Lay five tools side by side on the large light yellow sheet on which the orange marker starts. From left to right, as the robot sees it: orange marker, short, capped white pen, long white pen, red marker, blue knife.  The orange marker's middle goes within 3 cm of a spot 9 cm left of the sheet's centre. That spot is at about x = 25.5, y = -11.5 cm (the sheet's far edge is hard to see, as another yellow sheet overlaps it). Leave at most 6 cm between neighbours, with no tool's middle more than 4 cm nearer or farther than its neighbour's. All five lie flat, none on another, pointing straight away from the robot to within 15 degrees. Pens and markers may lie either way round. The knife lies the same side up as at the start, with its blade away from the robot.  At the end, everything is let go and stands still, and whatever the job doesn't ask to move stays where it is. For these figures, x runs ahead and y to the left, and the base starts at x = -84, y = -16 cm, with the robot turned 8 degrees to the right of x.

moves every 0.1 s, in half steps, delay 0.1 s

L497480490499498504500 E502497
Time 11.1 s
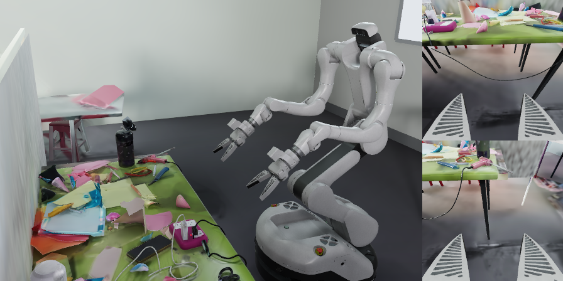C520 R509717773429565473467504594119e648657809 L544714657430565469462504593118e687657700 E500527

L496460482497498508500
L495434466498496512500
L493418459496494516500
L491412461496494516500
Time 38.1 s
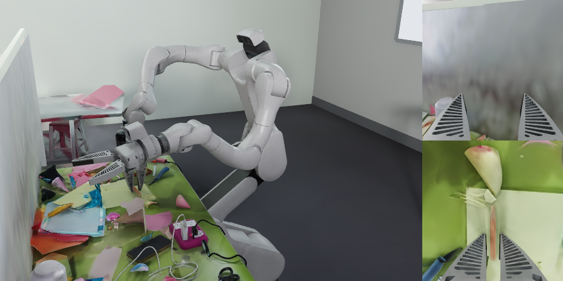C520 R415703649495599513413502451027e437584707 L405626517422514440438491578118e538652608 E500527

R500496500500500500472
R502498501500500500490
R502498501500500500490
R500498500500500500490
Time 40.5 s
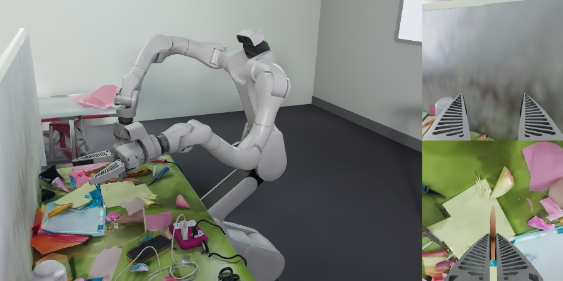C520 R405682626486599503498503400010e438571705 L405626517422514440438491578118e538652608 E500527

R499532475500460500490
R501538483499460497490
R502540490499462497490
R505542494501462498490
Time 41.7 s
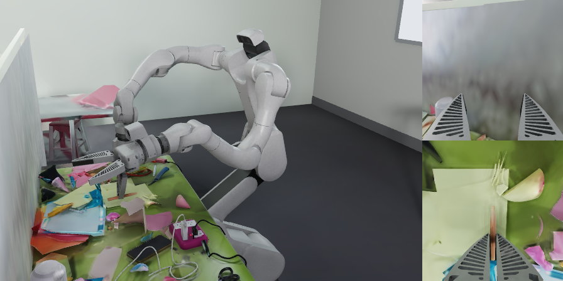C520 R405699621486599496544503410010e440584700 L405626517422514440438491578118e538652608 E500527

R499512497
R499512497
R501514498
R503514499
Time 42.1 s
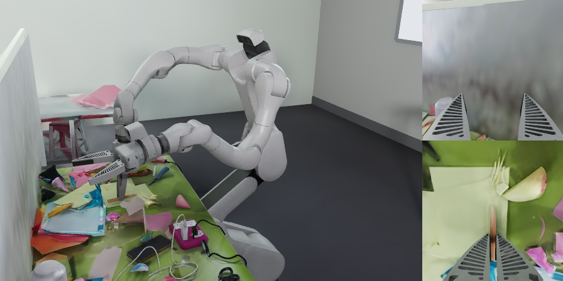C520 R405700620486599496544503410010e441586699 L405626517422514440438491578118e538652608 E500527

R501510498
R499506497
R500504500
R502504501
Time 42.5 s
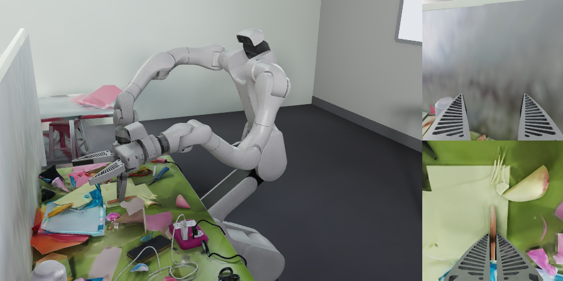C520 R405702620486599496544503410010e441587699 L405626517422514440438491578118e538652608 E500527

hold
hold
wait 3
R500500500500500500518
R500498500500500500518
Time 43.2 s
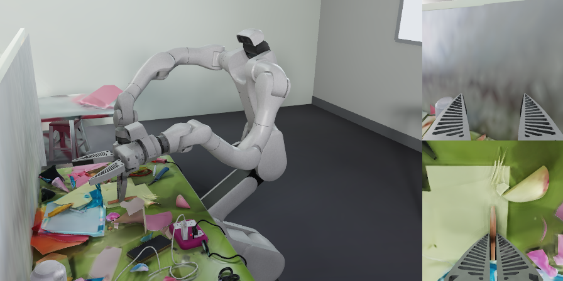C520 R405702620486599496544502410011e441587699 L405626517422514440438491578118e538652608 E500527

R502472501500500500515
R501446503
R501428516500494500500
R506424529500490500500
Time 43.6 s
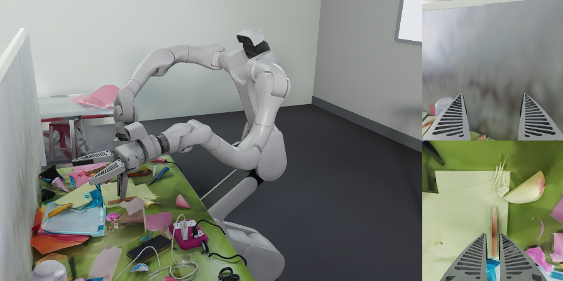C520 R406697622486599496545503411026e440581702 L405626517422514440438491578118e538652608 E500527

R510436545498486499500
R509448555498484499500
R507460550500488500500
R509466551500488500500
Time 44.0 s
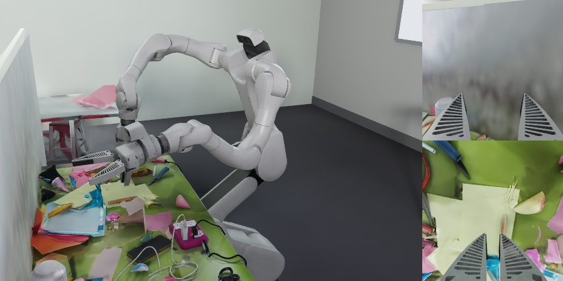C520 R409687632488599495554502416026e436567711 L405626517422514440438491578118e538652608 E500527

R514472560501488498500
R514472564501488498500
R517478568500486500500
R518482569500486500500
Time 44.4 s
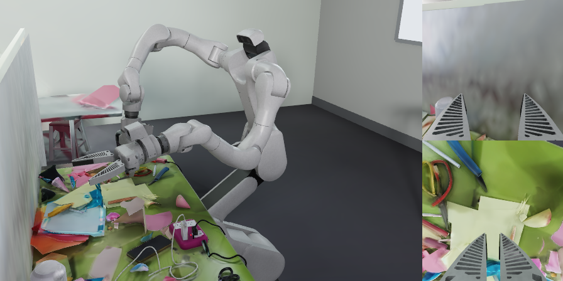C520 R412683644489599495562503421026e435559721 L405626517422514439438491578118e538652608 E500527

R517482566499488497500
R509486537498494499500
R512492541500492500500
R515494558500488500500
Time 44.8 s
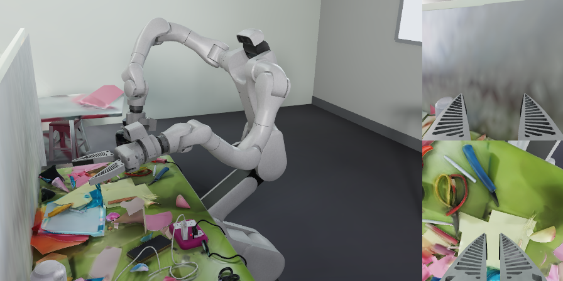C520 R416681656491599495568502427026e435553732 L405626517422514439438491578118e538652608 E500527

R519494567501488498500
R512492539501494498500
R514496540501488498500
R516500559501478498500
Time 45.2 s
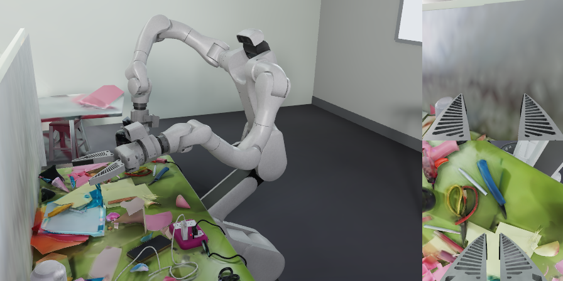C520 R419681666491599495573503432026e435551741 L405626517422514439438491578118e538652608 E500527

R519500553501482498500
R519500549501482498500
R517504557503478499500
R519506562504480497500
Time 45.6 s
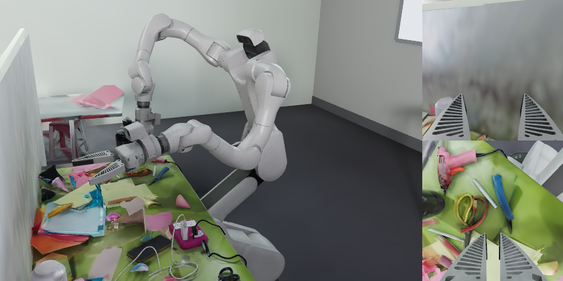C520 R422682678493600494583503444026e437551750 L405626517422514439438491578118e538652608 E500527

R521508559502480496500
R520510556501480498500
R520512556503480499500
R517514552503480499500
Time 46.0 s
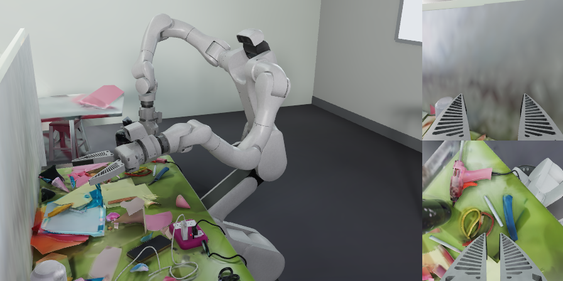C520 R426685690495600495591503458026e439552759 L405626517422514439438491578118e538652608 E500527

R517516548501482498500
R512510530501490498500
R509508522503484499500
R506512525503476499500
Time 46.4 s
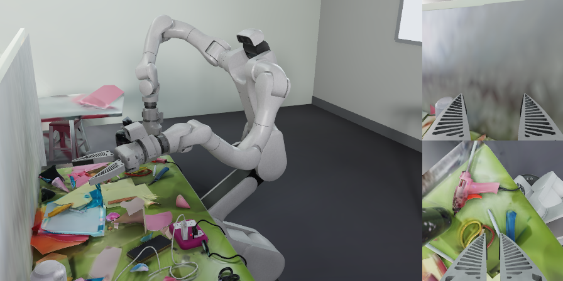C520 R429689698496600496595503469026e441554765 L405626517422514439438491578118e538652608 E500527

R509510524504482497500
R508508520503480499500
R507510519504474500500e500516509
R508508515504478500500e499516506
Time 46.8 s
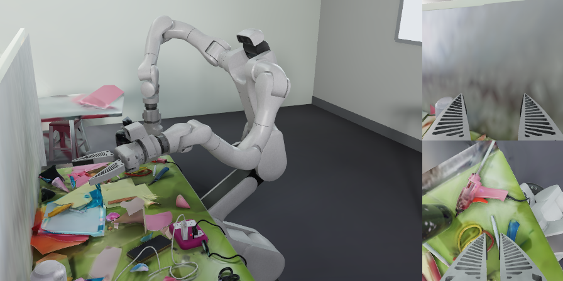C520 R430691702497600497599503485026e441555766 L405626517422514439438491578118e538652608 E500527

R508506511503488499500
R506504507501490498500
R502506510503488499500
R503506508503488499500
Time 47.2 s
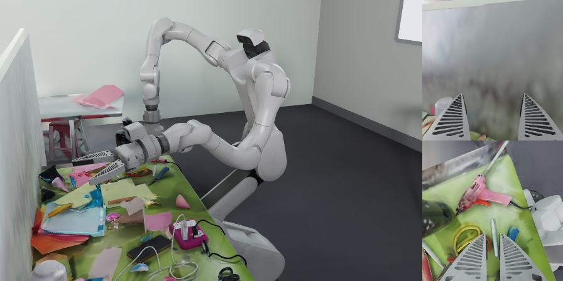C520 R431692704497600498600503496026e441557767 L405626517422514439438491578118e538652608 E500527

R505506509503488499500
R504506506502488501500e501512507
R503504504500490500500e500514509
R505502504
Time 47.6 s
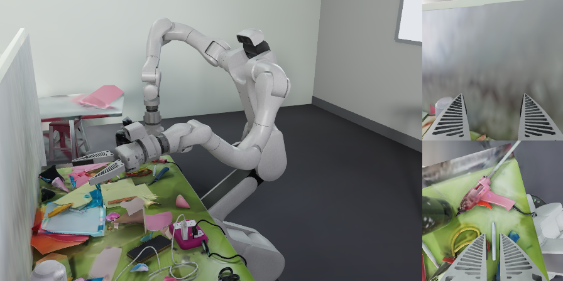C520 R432694706497600499600503505026e441557767 L405626517422514439438491578118e538652608 E500527

hold
hold
hold
R498506499
R499514497
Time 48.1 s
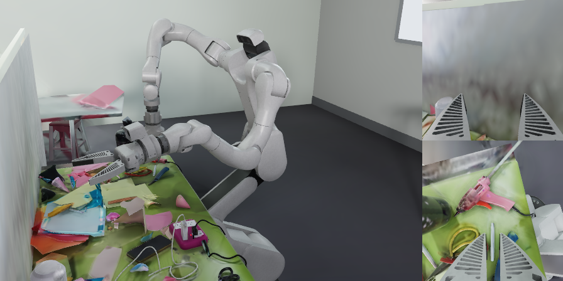C520 R433694706498600499600502506026e441558767 L405626517422514439438491578118e538652608 E500527

R497518492502502501500
R496518489
R497520492
R497512492
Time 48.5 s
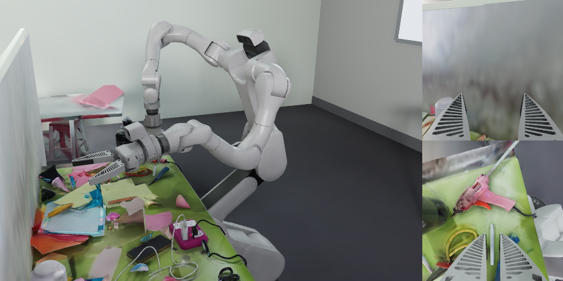C520 R433698706498600501600502505026e439560765 L405626517422514439438491578118e538652608 E500527

R499512493
R496514494
R496516494e498516504
R494512493
